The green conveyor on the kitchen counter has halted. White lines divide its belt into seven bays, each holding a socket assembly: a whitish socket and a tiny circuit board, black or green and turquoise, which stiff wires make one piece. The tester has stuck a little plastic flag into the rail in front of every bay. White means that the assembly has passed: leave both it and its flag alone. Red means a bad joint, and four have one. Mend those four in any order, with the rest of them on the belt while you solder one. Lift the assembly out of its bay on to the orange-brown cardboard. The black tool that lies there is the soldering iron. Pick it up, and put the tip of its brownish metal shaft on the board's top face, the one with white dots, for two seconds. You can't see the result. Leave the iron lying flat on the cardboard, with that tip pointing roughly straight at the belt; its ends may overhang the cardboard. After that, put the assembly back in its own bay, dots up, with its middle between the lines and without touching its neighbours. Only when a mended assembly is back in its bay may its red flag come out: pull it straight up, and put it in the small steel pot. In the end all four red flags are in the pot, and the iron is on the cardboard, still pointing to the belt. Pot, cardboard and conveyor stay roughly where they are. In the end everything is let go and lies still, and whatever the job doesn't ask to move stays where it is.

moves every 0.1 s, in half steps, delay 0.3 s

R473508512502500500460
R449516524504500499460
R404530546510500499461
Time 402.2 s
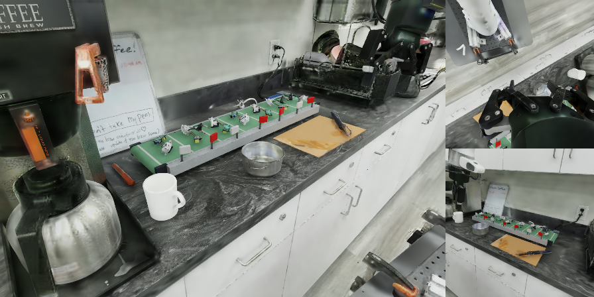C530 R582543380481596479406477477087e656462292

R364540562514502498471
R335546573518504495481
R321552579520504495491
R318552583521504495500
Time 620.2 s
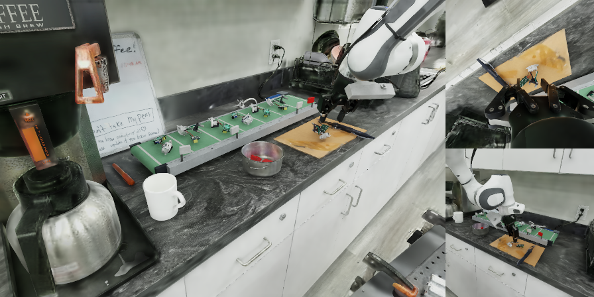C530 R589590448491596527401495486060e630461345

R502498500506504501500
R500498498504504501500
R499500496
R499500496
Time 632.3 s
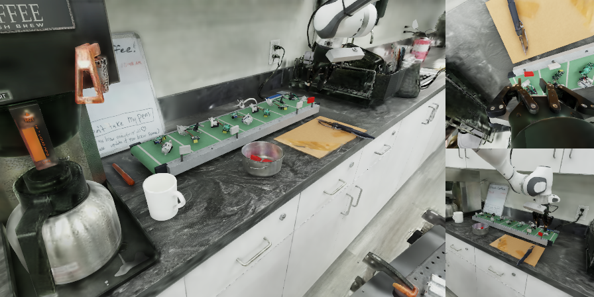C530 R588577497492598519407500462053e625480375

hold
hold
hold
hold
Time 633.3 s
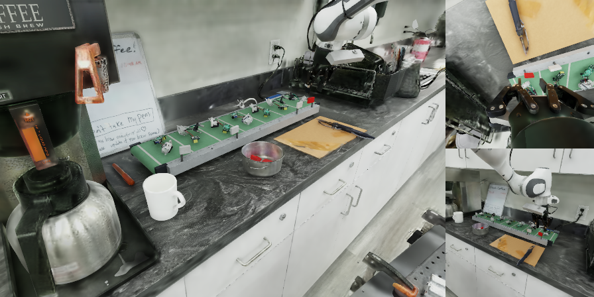C530 R588581496493598519408501460053e625480375

R494516511500492502500
R494506511501494504500
R494504511501494504460
R494504511501494504460
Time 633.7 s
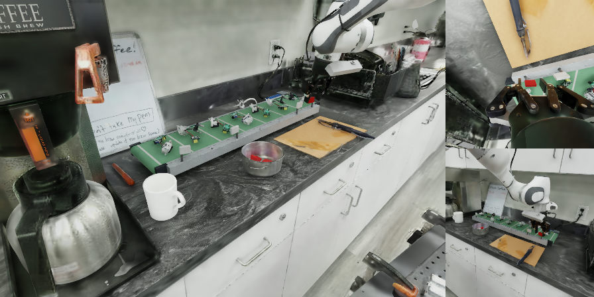C530 R588587496493598519409501458053e624482377

R496504511499494504460
R496504511498496502460
R495504509498498502470
R495504507498500502471
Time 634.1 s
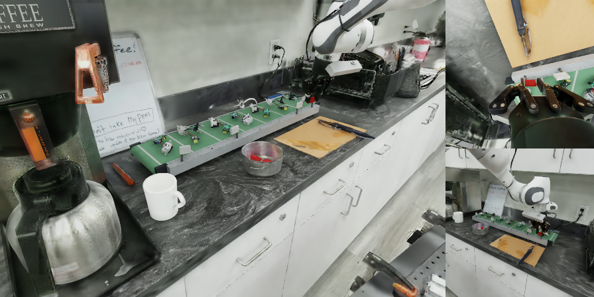C530 R588587496492598519410501456031e625482377

R495504507498500502471
R495504507
R495504507
R495504507
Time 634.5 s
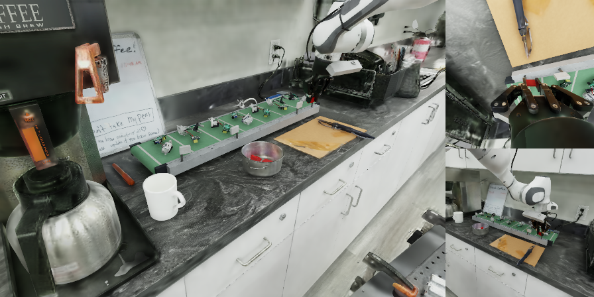C530 R588587497491598518411501455030e625482377

R495506507
R495504507
R495504507
R495504507
R495504507
R495504507
R495504507
R495506507
R495506507
R495478507
R495450507
R497412480
R499378454498498500490
R501390397496494499490
R503418340489492496490
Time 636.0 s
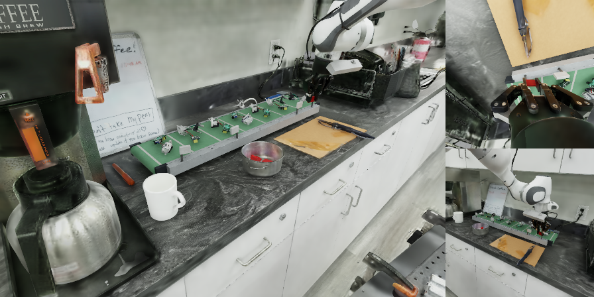C530 R588583497491598518411500455030e626480375

R487458298483490492490
R470484278480488491490
R438494285480488489490
R418494298480488487490
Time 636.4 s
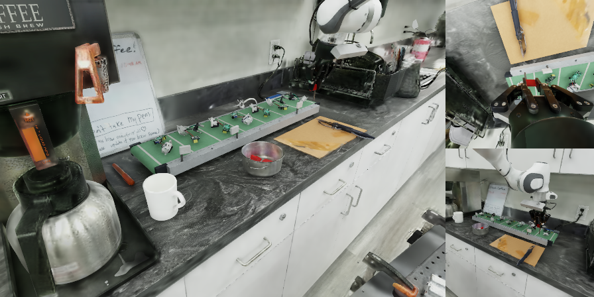C530 R586572486491598516413500451030e626473367

R402492314482488486490
R398492329482490484490
R402492339483490482490
R405492346483490478490
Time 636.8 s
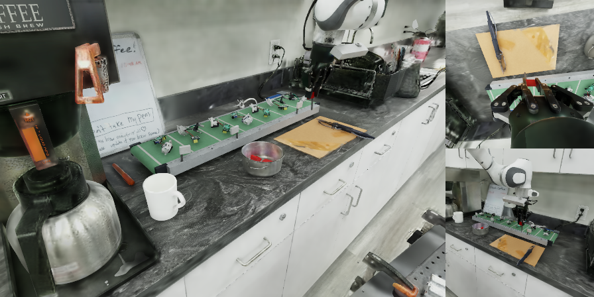C530 R571572460494600505418498442030e625466356

R406492352485490478490
R405490358487490478490
R401488365489492477490
R398490371491492477490
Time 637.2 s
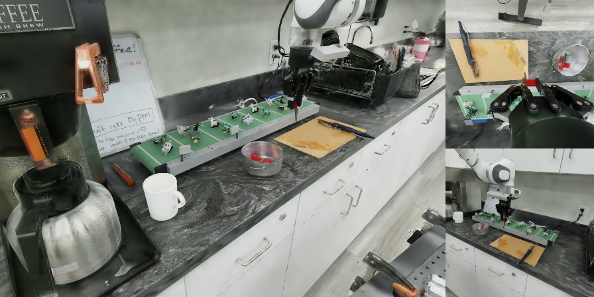C530 R552573437499600494424496435030e620465351

R407524388491494479490
R417556405493496481490
R453588444493498483490
R482604476496500484490
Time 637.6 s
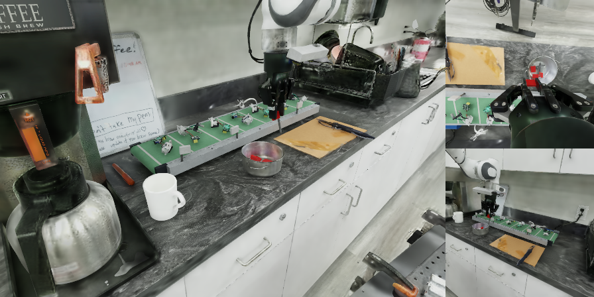C530 R531573413508599488430496428030e613467350

R502592502500504488490
R506572513503506492490
R508540511505506493490
R508514511507506493490
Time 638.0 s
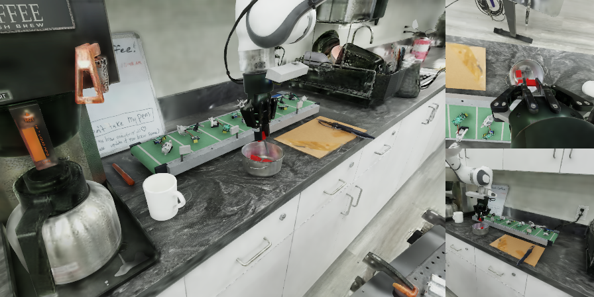C530 R526587407513598483433496426030e608471354

R509498509507506495490
R511494506507506495490
R511496506507506493490
R511496506507506493490
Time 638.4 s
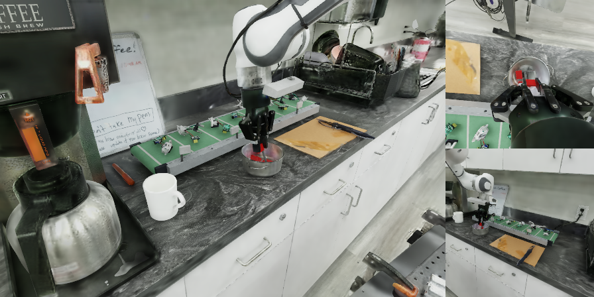C530 R526591407513598483433496426030e606473357

R511496504507506495490
R508496501505504495490
R508496499
R506494497
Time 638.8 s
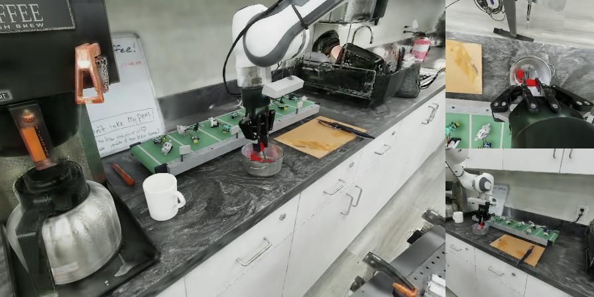C530 R527591408514598484431498427030e606473356

R506494497
R506494497
R508498497
R507500495
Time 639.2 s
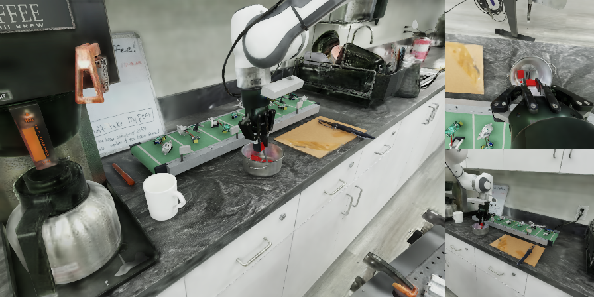C530 R527591408515598486431500428030e606473356

R507502495
R505502495
R504500497
hold
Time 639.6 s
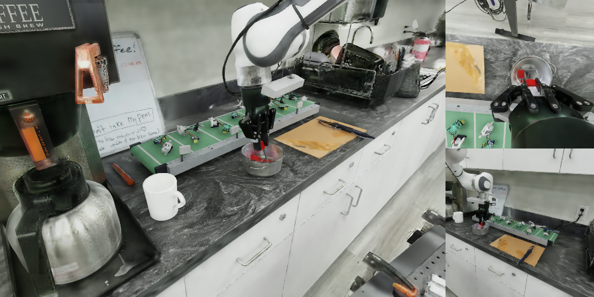C530 R527590408515598486431500428030e606473355

hold
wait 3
R500500500498500500519
R500500500498500500519
R498500500498500500519
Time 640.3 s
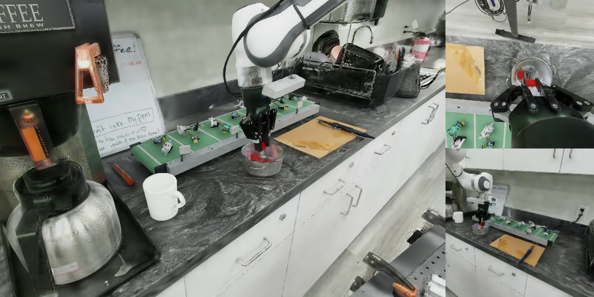C530 R528590408516598486431501428030e606472355

R498498500498500502512
hold
hold
R496478501
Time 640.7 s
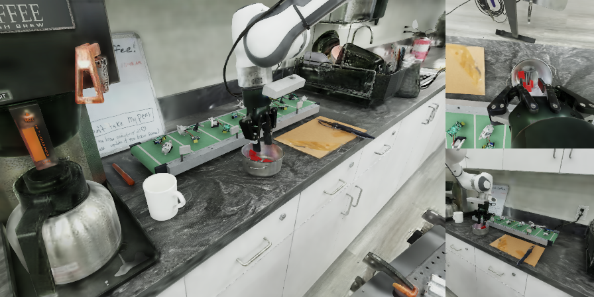C530 R528590408516598486431501428049e606472355

R496458499
R497420496508498511540
R497388492517498520540
R514378470525498531537
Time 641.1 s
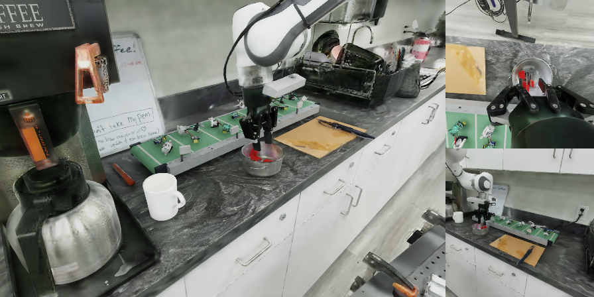C530 R528589408516598486430501428049e607471354

R533380449532498538528
R549414436529498532518
R561444433524498525509
R549476450514498516500
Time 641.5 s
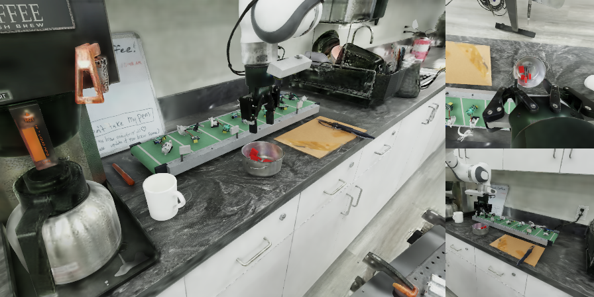C530 R526572408504600496430500428080e614465344

R530496471508498511500
R512504488503498508500
R498508498501498506500
R492506501501498506500
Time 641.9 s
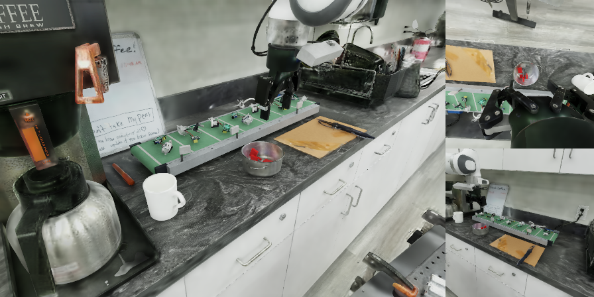C530 R534564400496600505430501428089e624458328

R488504502501498506500
R490504501
R492502499
R494502499
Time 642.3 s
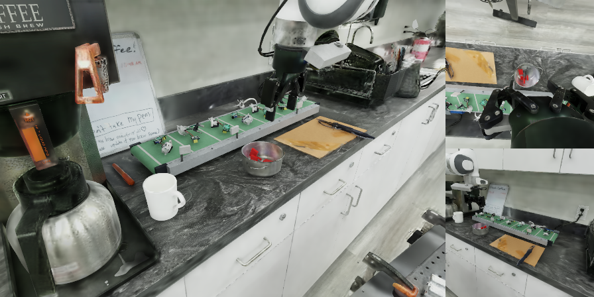C530 R535565400495600506430501428089e626457325

hold
hold
hold
hold
